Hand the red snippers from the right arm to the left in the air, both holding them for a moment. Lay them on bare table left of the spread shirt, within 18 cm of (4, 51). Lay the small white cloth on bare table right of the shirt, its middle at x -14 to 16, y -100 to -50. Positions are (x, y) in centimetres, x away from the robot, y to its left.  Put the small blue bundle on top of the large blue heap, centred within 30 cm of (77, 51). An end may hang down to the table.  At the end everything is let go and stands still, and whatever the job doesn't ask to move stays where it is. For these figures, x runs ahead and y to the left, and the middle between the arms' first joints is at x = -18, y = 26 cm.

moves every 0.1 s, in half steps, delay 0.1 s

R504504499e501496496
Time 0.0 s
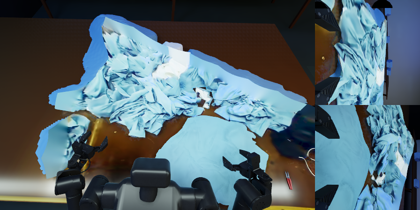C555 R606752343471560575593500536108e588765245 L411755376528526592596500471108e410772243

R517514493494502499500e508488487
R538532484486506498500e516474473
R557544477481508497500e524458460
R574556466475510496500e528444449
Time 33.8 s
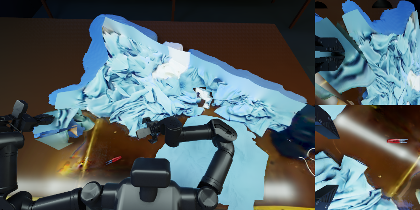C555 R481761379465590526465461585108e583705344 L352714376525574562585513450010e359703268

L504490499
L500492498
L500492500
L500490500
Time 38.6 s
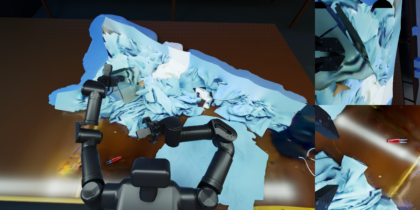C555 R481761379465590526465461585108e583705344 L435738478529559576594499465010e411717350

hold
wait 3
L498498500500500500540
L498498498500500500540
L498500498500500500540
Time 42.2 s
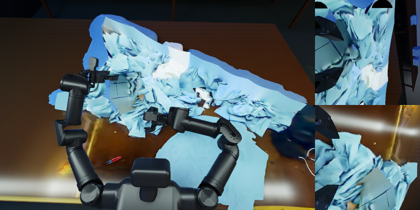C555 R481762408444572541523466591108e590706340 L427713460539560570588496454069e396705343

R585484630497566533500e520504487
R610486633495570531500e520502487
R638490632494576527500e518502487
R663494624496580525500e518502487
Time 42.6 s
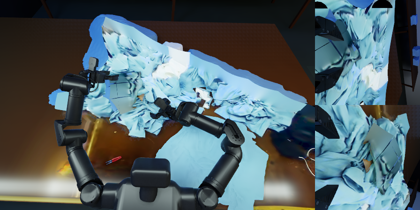C555 R501758434456562564570479568108e593707338 L427713460539560570588496454069e396705343

R683500609495582521500e520504485
R702510588493582517500e520504485
R706516563490580516500e518502485
R708524538490578514500e518502485
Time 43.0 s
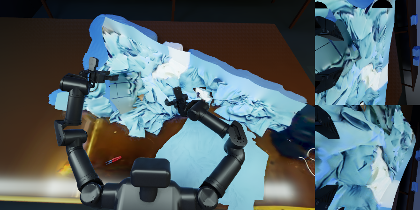C555 R540759452489562578598494518108e597707335 L427713460539560570588496454069e396705343

R697526516490574512500e516502487
R682526496487566508500e514502488
R659524483487558506500e511502490
R636522475489552506500e511502490
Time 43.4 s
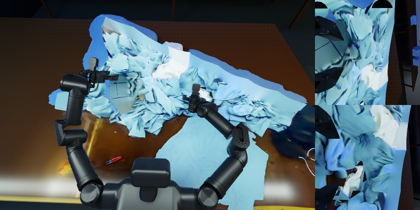C555 R572764453518568571597500476108e599708333 L427713460539560570588496454069e396705343

R605522473491542505500e509502493
R575516476492530503500e507500495
R546510485496518501500e505500495
R521502495500506500500e504500497
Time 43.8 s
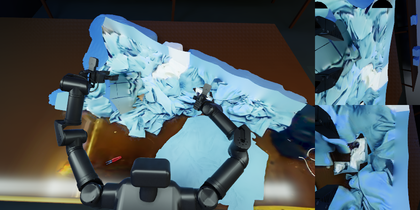C555 R592768448534573559587500450108e600708332 L427713460539560570588496454069e396705343

R508498499
R504498499
hold
hold
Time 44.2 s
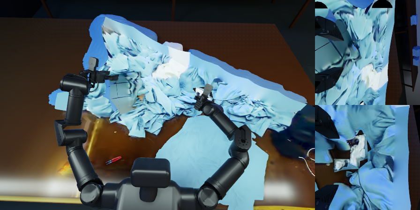C555 R593768447534573559587500450108e601709332 L427713460539560570588496454069e396705343

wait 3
R503508508500498500500e496504503
R510530525504492499500e493516505
R518562540504484499500e487532510
R524592537500480498500e481546511
R528604526498482498500e481550509
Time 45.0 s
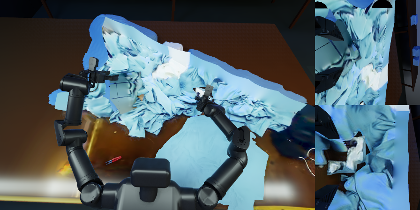C555 R596777455528571565591501460108e599713333 L427713460539560570588496454069e396705343

R524602510494484499500e483544507
R516574500494490499500e488530504
R508534497e494514501
R500510498
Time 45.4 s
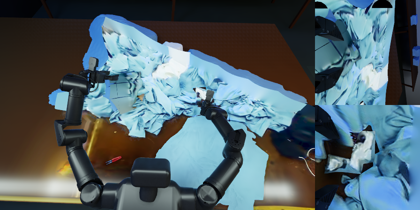C555 R599790457523572566594500467108e597719334 L427713460539560570588496454069e396705343

R496504501
R498504498
R498504498
hold
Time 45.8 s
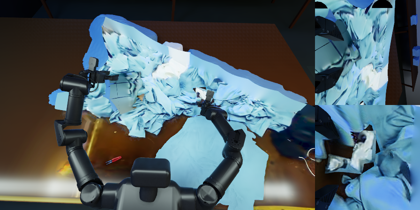C555 R599791456523572565594500467108e597719334 L427713460539560570588496454069e396705343

hold
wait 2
R498500500500498500460
R498500500500500500460
R500500500500500500460
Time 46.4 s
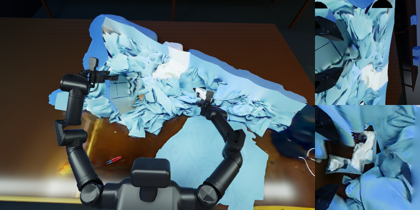C555 R599791456523572565594500467089e597719334 L427713460539560570588496454069e396705343

R500500500500500502460
R500500500500500502460
R502500500500500500460
R504500499500500500460
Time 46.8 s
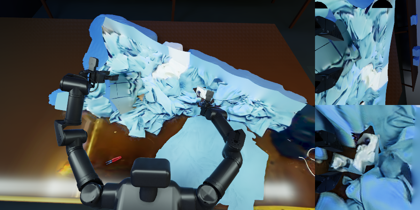C555 R599791456522572565595500467047e597719334 L427713460539560570588496454069e396705343

R504500499500500500460
R502500500500500500460
R502500500500500500460
hold
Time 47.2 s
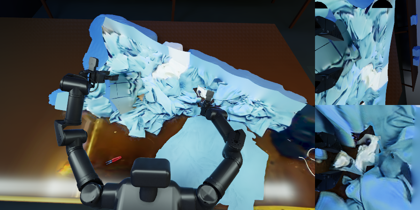C555 R599791456522572565595500467047e597719334 L427713460539560570588496454069e396705343

hold
hold
hold
R500496498e502500498
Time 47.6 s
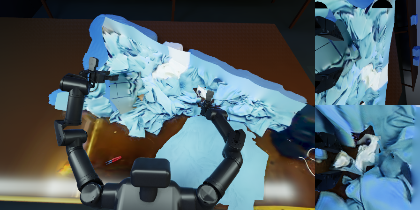C555 R599791456522572566595500467047e597719333 L427713460539560570588496454069e396705343

R496480490501504506490e513498490
R493454481502508512490e527496478
R492422475504508514490e539492468
R495390468506508515460e548490456
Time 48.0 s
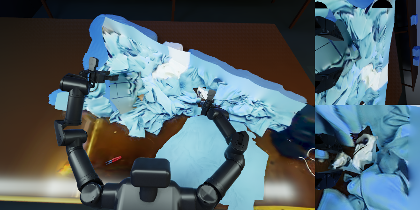C555 R599783453521573565593506463043e602718329 L427713460539560570588496454069e396705343

R506356459512508512460e553486447
R519330451515508508460e555482439
R529316439518508501490e553478437
R534310432521508495490e547478436
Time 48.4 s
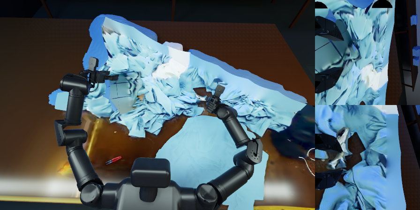C555 R603753442523569569590513458043e612715319 L427713460539560570588496454069e396705343

R537320427521506491490e541476439
R531346428519504489490e532478446
R525380439514504488490e524482458
R512426462509502491490e512488476
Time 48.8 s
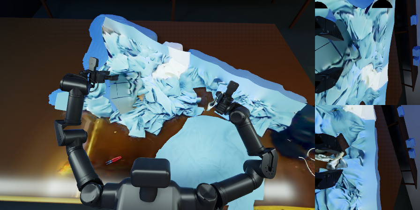C555 R610722428531558575589511455043e618711309 L427713460539560570588496454069e396705343

R502468486e505496491
R497492496
hold
hold
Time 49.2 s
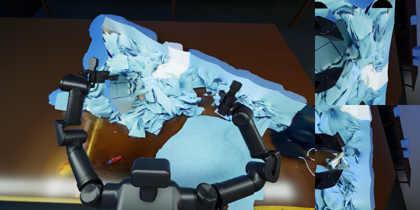C555 R610718426532556576589510455043e619710306 L427713460539560570588496454069e396705343

hold
hold
R508498499e503498493
R538502494501504496490e509492480
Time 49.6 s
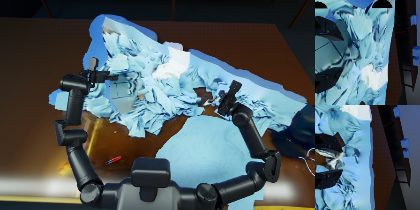C555 R611718426532556576589510455043e620710305 L427713460539560570588496454069e396705343

R579508486501508492490e516484459
R621514471500512488490e523476438
R660520451500516484490e526470417
R692528423499518482490e524470397
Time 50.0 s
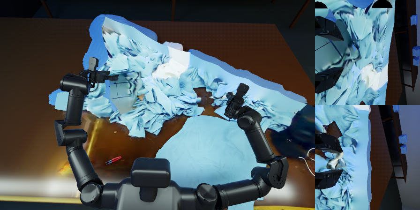C555 R632721421541553575587504450043e623706294 L427713460539560570588496453069e396705343

R716540391497520482490e520472380
R730550355494524485490e510476369
R729566321490524487490e497480361
R717584284487524492490e483490355
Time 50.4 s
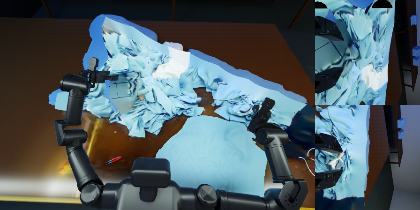C555 R675730396556549567579492440043e625701270 L427713460539560570588496454069e396705343

R694600251486522498490e469500353
R609564341492514501490e478504410
R585574331491516505490e469508416
R571602295491512509490e454516398
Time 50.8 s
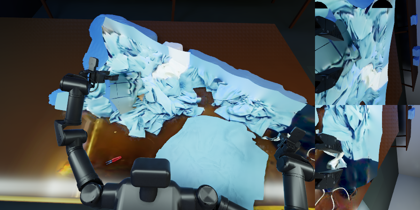C555 R700744362562553557573488433043e621701249 L427713460539560570588496454069e396705343

R565582322491514507490e463512419
R535586337494512511490e459516430
R509606325497508517490e448522423
R506632276493516519490e434526411
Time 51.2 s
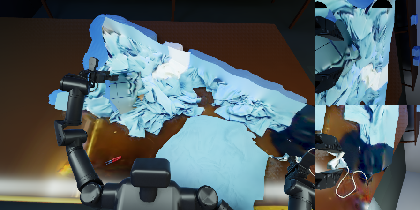C555 R710761327562560551570489429043e613704234 L427713460539560570588496454069e396705343

R482616323495510519490e441526432
R473586377498506514490e454522454
R482552426500506510490e471514472
R492524473e490506489
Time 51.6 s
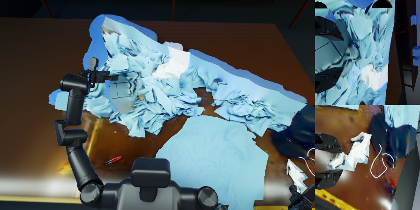C555 R707782293557569544565495424043e603708220 L427713460539560570588496454069e396705343

R497506496
hold
hold
hold
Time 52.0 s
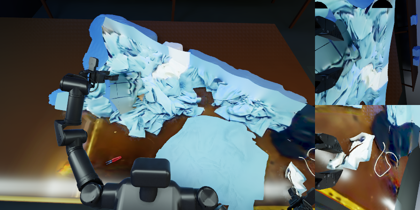C555 R707783293557569544565495424043e602708220 L427713460539560570588496454069e396705343

R500500500500500500540
R500500500500500500540
R500500500500500500540
R500500500500500500540
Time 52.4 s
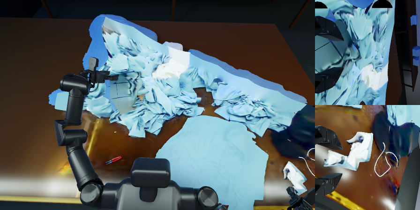C555 R707783293557569545565495424076e602708220 L427713460539560570588496454069e396705343

R500500500500500500532
R500500500500500500522
R500500500500500500511
hold
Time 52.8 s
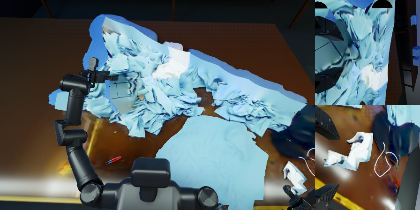C555 R707783293557569545565495424106e602708219 L427713460539560570588496454069e396705343

hold
hold
R490466502504500499500e488486490
R467392507512498498500e463450469
R444332515516496498500e443420458
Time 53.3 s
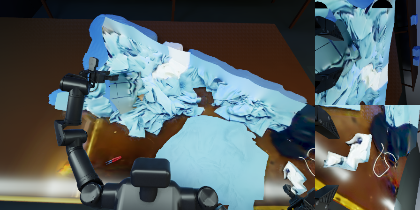C555 R704775294556567548565499424108e599704217 L427713460539560570588496454069e396705343

R446350515509494495500e449426470
R473424508501496496500e474462488
R490484504
hold
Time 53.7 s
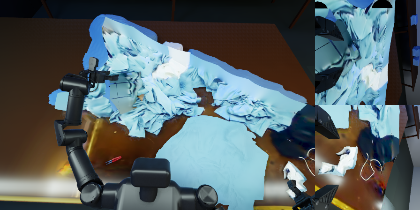C555 R697756295557564552567501425108e592695213 L427713460539560570588496454069e396705343

hold
hold
hold
hold
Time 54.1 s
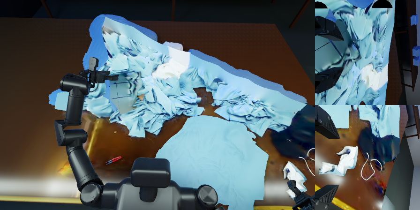C555 R697756295557564552567501425108e592695213 L427713460539560570588496454069e396705343

hold
hold
hold
hold
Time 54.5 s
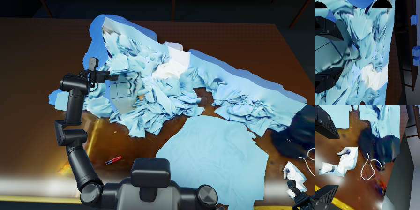C555 R697756296557564552567501426108e592695213 L427713460539560570588496453069e396705343

hold
hold
hold
hold
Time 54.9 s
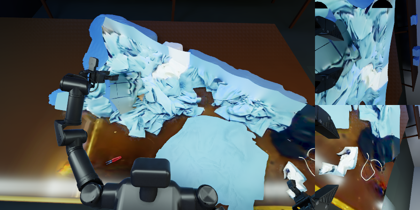C555 R697756296557564552567501426108e592695213 L427713460539560570588496453069e396705343

done
